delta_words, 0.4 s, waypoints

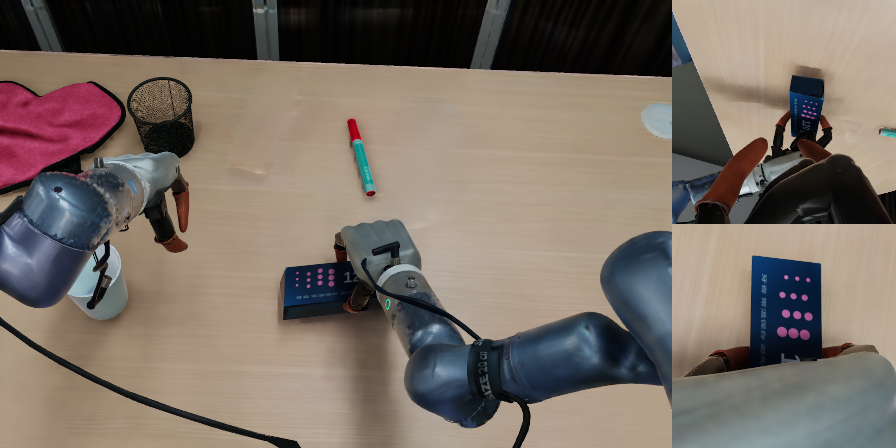R 35 817 424, -45 89 -7, -13 1 99, 52, tips -7 92 124, -17 135 144, -21 86 87, -36 86 75, -51 88 65. L -156 670 405, 56 81 -17, -7 25 97, 22, tips 24 93 113, 46 115 135, 40 78 83, 51 81 67, 66 79 55. Camera 861, 2 84 54, 100 -2 0

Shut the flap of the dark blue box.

R down 11 near 1 tipright 1 close 3t500500500i500500500 L left 15 up 1 near 1 tipaway 0 close 3t500500500i500500500
